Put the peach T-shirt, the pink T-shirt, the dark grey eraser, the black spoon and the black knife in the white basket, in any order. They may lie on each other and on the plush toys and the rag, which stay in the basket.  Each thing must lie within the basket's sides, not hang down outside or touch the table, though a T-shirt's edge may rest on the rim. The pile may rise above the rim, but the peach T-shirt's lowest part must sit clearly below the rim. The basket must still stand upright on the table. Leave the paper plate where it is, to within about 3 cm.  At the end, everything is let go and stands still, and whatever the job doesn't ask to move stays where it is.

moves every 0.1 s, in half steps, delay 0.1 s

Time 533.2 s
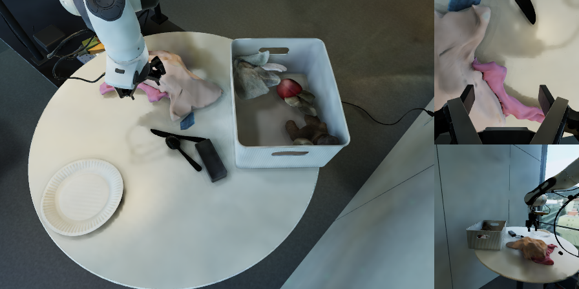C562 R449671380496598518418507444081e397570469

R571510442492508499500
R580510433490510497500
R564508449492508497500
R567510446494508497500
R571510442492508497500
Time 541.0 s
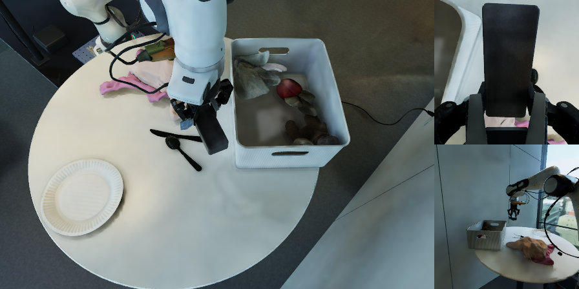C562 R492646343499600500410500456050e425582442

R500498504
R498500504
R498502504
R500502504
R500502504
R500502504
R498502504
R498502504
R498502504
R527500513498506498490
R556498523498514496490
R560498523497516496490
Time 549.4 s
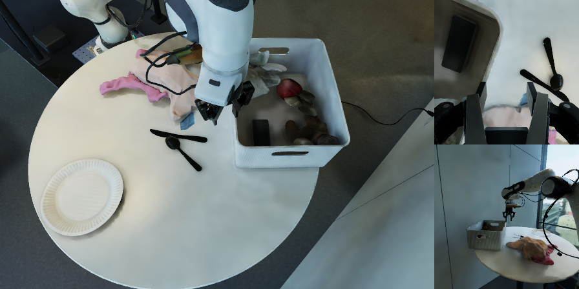C562 R502656346502600501410502457054e429584442

R411558485498482504500
R417562488498482504500
R423566489498482504500
R444544495496488503500
R446544494496486502500
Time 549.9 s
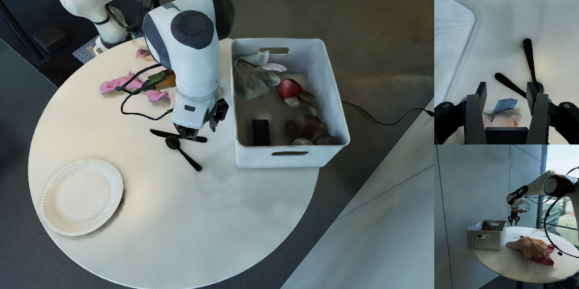C562 R489669343501600502414502449054e425582442

R446548494496484502500
R443552491496482502500
R449542492498486502500
R458538495498486502500
R468532496498488502500
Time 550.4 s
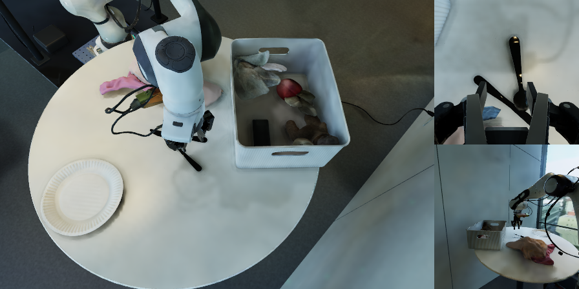C562 R481680341501600501418501442054e423582441

R476530495496488502500
R480526496496490502500
R483522494498492502500
R485518494498492502500
R485516490498492502500
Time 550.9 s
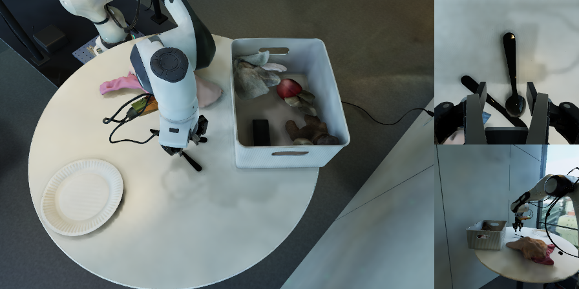C562 R478685341501600501422501438054e423582441

R487516488498494502500
R487516488498494502500
R489516489498494502500
R491512489
R495506489
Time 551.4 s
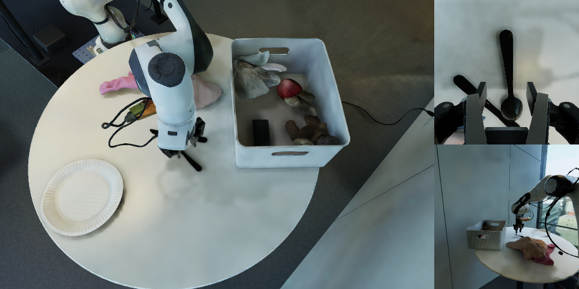C562 R477688341500600501423501436054e423582440

R495502489
R497500490
R497498490
R497498490
R497500492
R497500492
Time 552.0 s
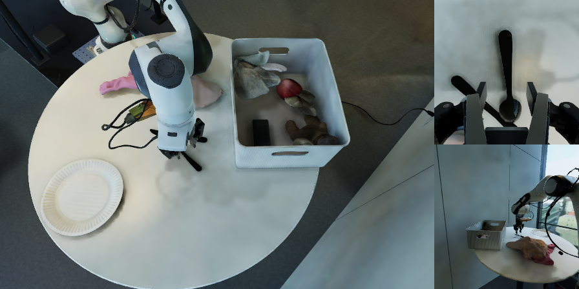C562 R477689341501600501424501435054e423582440

R497500494
R499500494
R498498496
R500498496
R500498496
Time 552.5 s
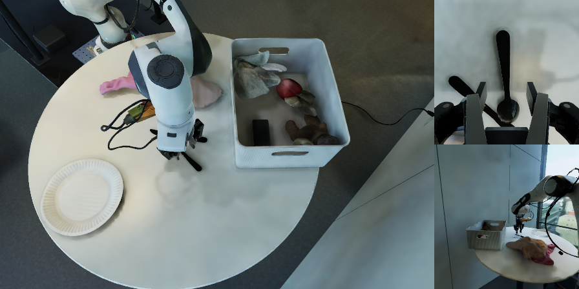C562 R476689340500600500424500435054e423582440

hold
hold
hold
hold
hold
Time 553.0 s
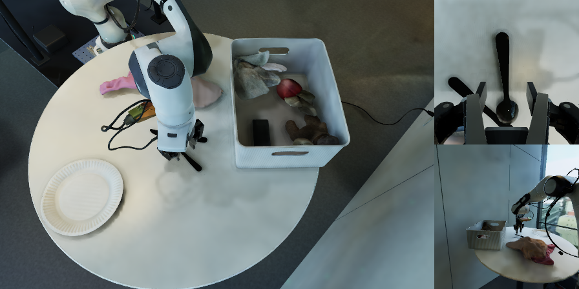C562 R476689340500600500424500435054e424583439

hold
R502512500
R502526498500498500500
R502540496
R505548495
R504542497
R504532498
R504520500
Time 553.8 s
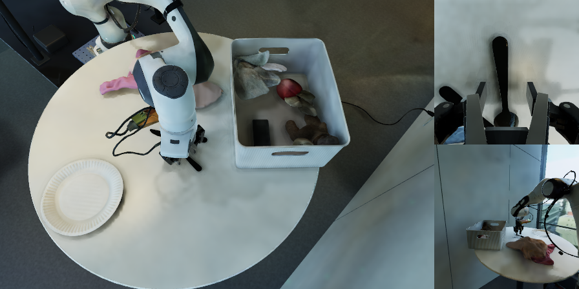C562 R476696339499600500424499435054e425585437

R504512502
R504506502500498496460
R503504504500498496460
R503504504500498496460
R501508506500498496460
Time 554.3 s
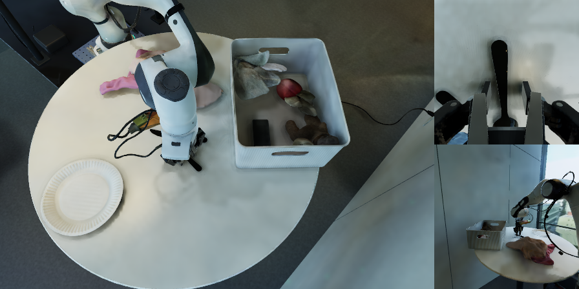C562 R477696338499600499425499434033e426585437

R499508508500498498467
R499508510500498498476
R499508510502500498485
R499508510502500498487
R499508510502500498487
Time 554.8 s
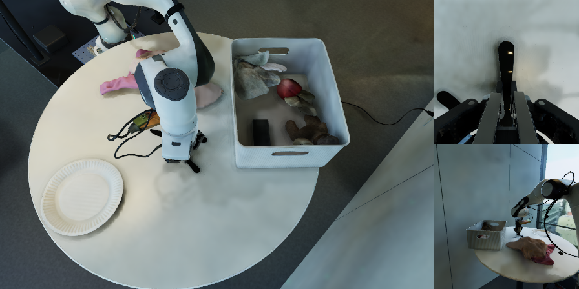C562 R477696338499600499425499434012e425585437

R499508510502500498487
R499508510
R499508510
R499508510
R499508510
R499474510
R499440510
R507396511
R513352512
R527324511
R523358509
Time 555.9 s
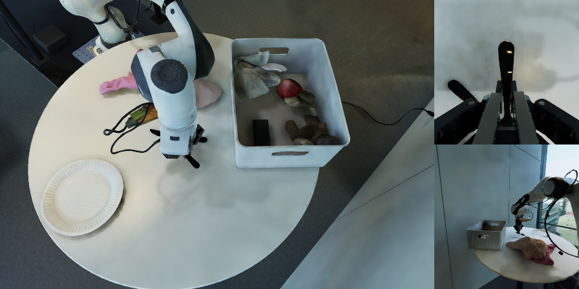C562 R478684339500600501425501434012e424583439

R531362510
R529380510
R533382508
R524408503498504504490
R514436500496504503490
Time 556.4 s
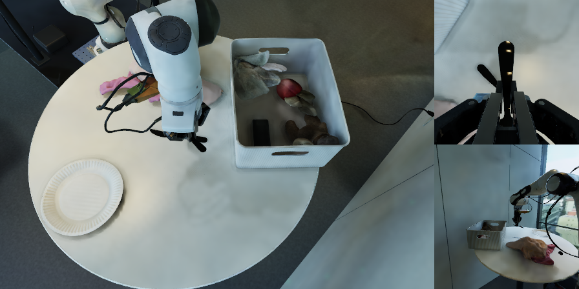C562 R484665341502600501427502432012e422580443

R504460498498506504490
R498472498498506504490
R498474500497506506490
R498474498498506504490
R498476498498504504490
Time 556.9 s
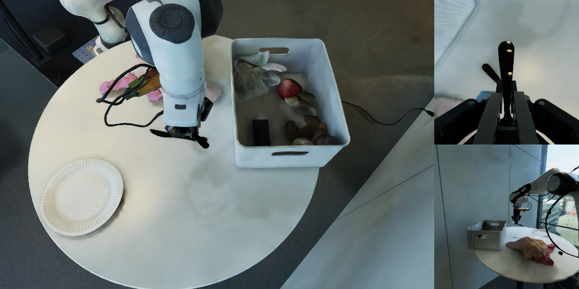C562 R484662341502600501426502433012e422580443

R500482498
R498488500
R498496500
hold
hold
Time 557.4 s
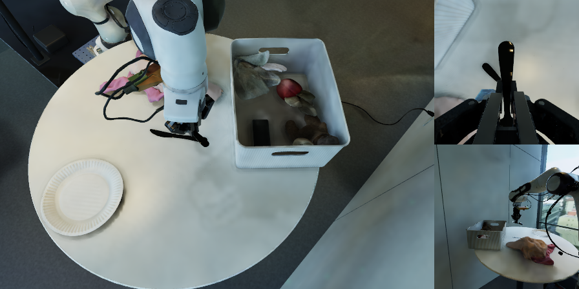C562 R484659341500600500425500434012e422580443

hold
hold
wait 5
R527492511500510500490
R554482519500520500490
R552482518500520500490
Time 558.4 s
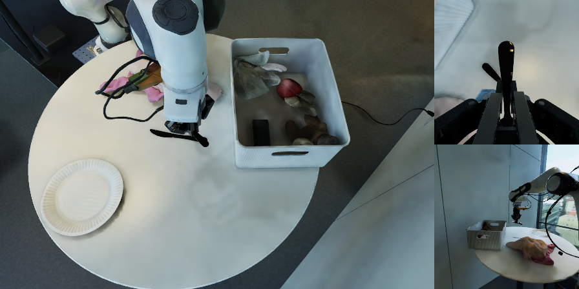C562 R486659342500600500423500436012e423580444

R568474518498524500490
R575470515498530500490
R583468514498534500490
R591468513500536500490
R597470512500536500490
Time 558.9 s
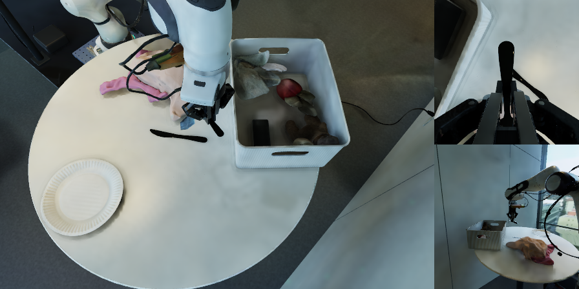C562 R498653348501600499413500450012e426581445

R598472510500536498490
R600474510500538498490
R601476512500540498490
R590482509500536496490
R594488509499534494490
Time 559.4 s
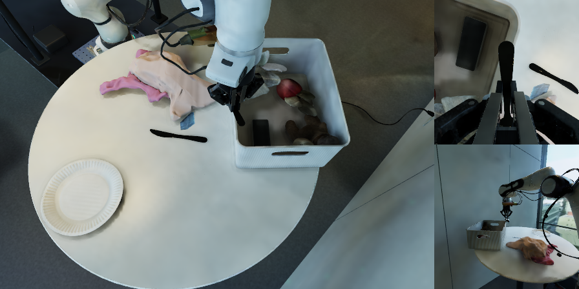C562 R514648353501600497404500471012e432584444

R597494512497534490490
R597496514497532488490
R597518514497532488490
R597540512498532486490
R582548506497526488490
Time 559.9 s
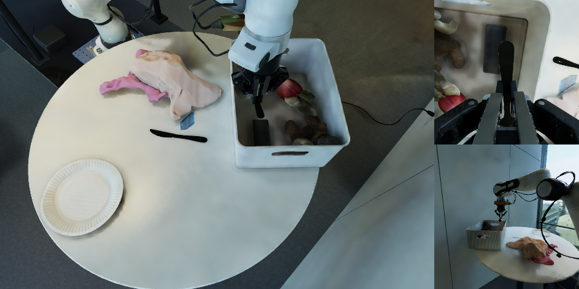C562 R528647358504600494401503490012e438588443

R559570499501518492490
R537584496504510497490
R521596492506506499490
R517604494508504499490
R515606496508504499490
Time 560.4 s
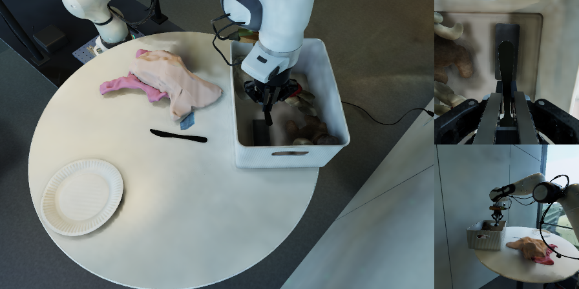C562 R534661358502600494400502496012e443592442

R515598496508504499490
R513578495506504499490
R513564495506504497490
R513552495505504495490
R513546495505504495490
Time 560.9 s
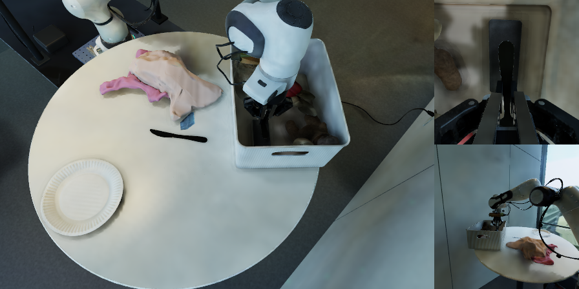C562 R534675358498600497400498496012e446595440

R513540495505504495490
R512536497505504495490
R515534496505504495490
R515532496505504495490
R515530496505504495490
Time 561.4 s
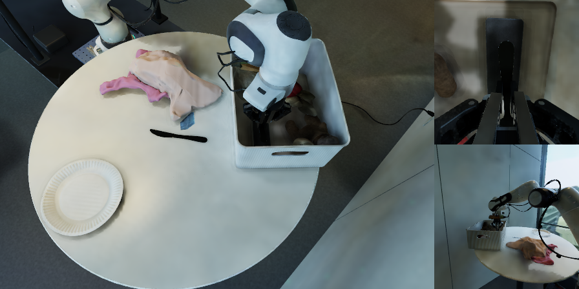C562 R533681358497600498400497496012e447597440

R515530496505504495490
R515526496505504493490
R515520494503504492490
R515514494503504492490
R515512496503504492522
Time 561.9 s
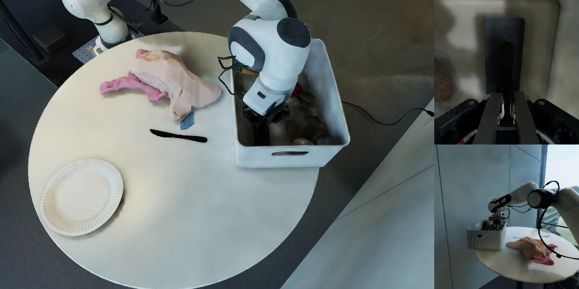C562 R533683358496600499400496496012e448598439

R515510496503504492522
R515510496503504492522
R511510495503502494514
R508508497502502496506
R506504499
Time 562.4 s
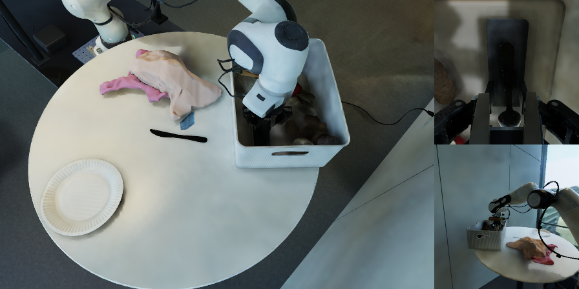C562 R535685358499600500400499498035e448598438

R504500500
R504496500
R502496500
R502496498
hold
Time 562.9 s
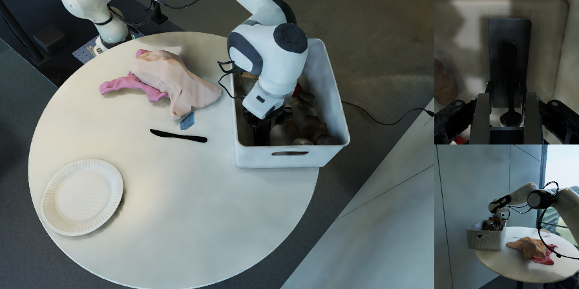C562 R535685358500600500400500498035e448599438

hold
hold
hold
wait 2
R498466500498500500500
R498430500496500498500
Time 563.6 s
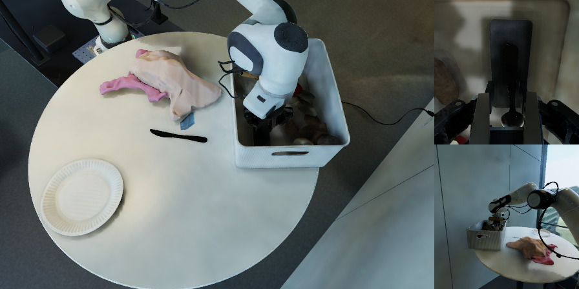C562 R536684358500600500400500498035e447598438

R496386502495500495500
R491352505493500493500
R481332508493500493500
R473326509491500493500
R453364508494486497500
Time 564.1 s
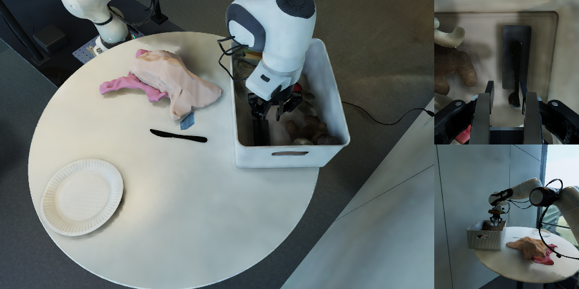C562 R537661357507600496400507498035e444594440

R437404509496472502500
R417450506499456508505
R405482505499446510505
R396500508501442512507
R392506513501440512500
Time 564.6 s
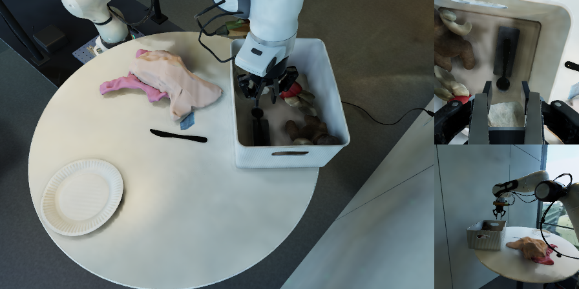C562 R527648355507600496403506477040e437588442

R389508519503438510505
R389508523503438510500
R388514525503438510505
R390520527501438510500
R390530527501440508500
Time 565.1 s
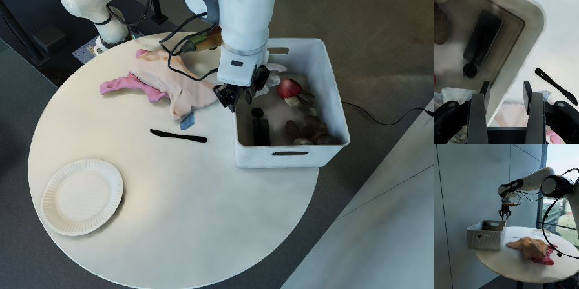C562 R511650355503600500416502445048e430583445

R390540525499442506500
R407538521498452504500
R411548520496456502500
R415554520494458499500
R413564522494456499500
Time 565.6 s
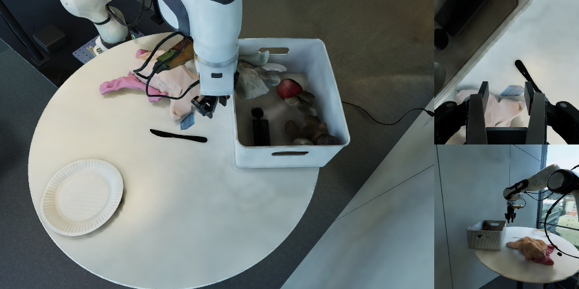C562 R497658355500600502434502425049e423579448

R429548522494466499500
R427550522494466499500
R427554520494464499500
R419562517494462499500
R430552516494468499500
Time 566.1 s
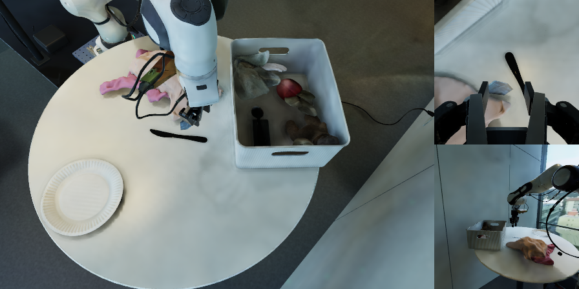C562 R487669356500600502450502414049e419576450

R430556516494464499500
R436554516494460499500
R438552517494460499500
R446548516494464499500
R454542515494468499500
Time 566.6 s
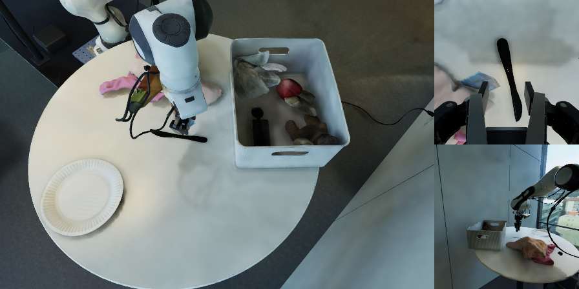C562 R478680356500600502466502406049e416576451

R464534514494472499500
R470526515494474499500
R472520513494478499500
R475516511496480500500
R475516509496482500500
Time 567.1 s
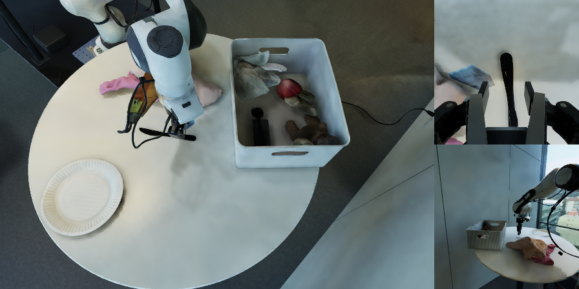C562 R475686357500600502477502403049e416576451

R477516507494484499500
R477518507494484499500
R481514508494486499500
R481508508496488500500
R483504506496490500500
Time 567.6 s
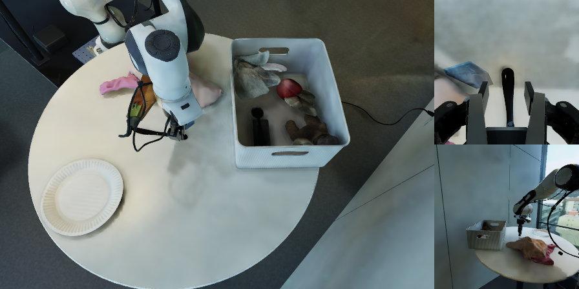C562 R473688358500600502481502402049e416576450

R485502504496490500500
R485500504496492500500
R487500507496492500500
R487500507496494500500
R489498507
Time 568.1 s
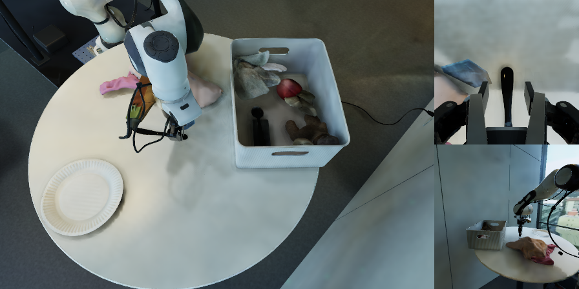C562 R472689357500600501484501401049e415575451

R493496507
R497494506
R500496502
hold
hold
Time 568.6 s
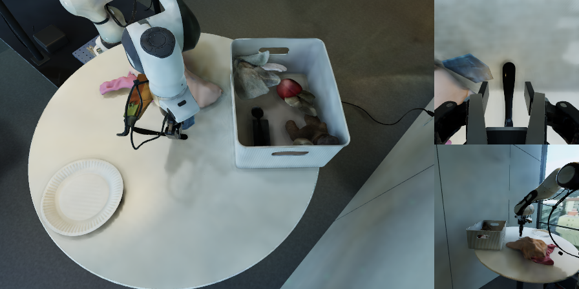C562 R471688358501600500485500401049e414575452

R502502498
R502502498
R502502498
R502502498
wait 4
R497516496
R491530493
R489544493
R489552493500498500500
R495544495
R498534498
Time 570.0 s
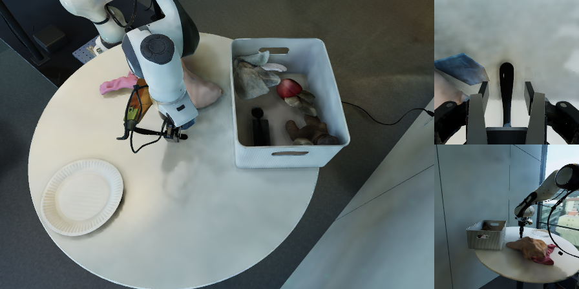C562 R469694358500600500485500401049e415575451

R500522498
R500514498
R500508498500498498460
R500506500500498498460
R500508500500500498460
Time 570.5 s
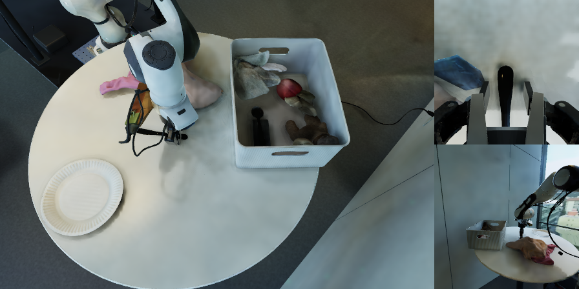C562 R470696357500600499486499401037e416576449

R500510502502500498463
R500510502502500498472
R500510502502500500481
R500510502502500500481
R500510502502500500481
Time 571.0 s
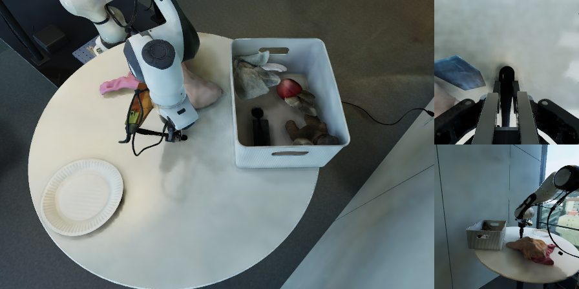C562 R470696357500600499486499401018e416576450

R500510502
R500510502
R500510502
R500510502
R500476502
R500444502
R506398501
R514354500
R527322497
R522354499
R526358499
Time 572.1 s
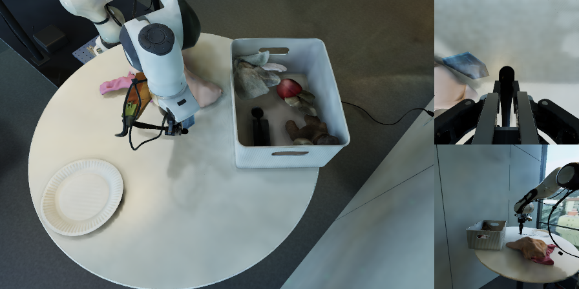C562 R472679356501600500487500401018e414574453

R526376501
R528380499
R522406501
R512432501
R503456504500506504490
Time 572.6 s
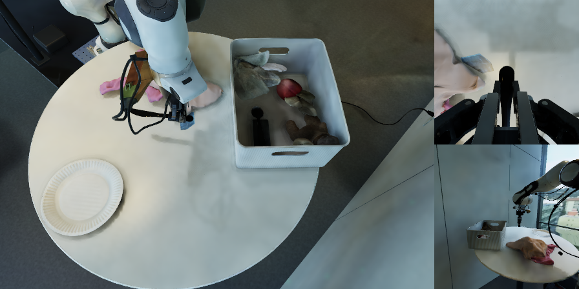C562 R477664355502600500489500401018e412574455

R499470506500506504490
R497472506500506504490
R497472506500506504490
R500474504
R500480502
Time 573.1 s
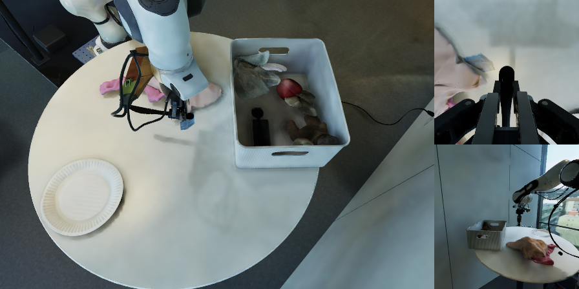C562 R477661355501600500487500401018e412573455

R498488502
R498496502
hold
hold
hold
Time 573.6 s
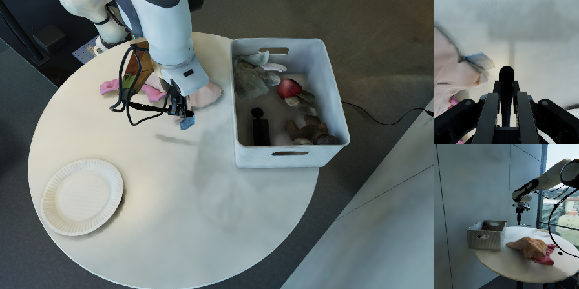C562 R477660356500600500486500401018e412573455

hold
hold
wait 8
R515494496500510498490
R531490494500520498490
R552482488498534496490
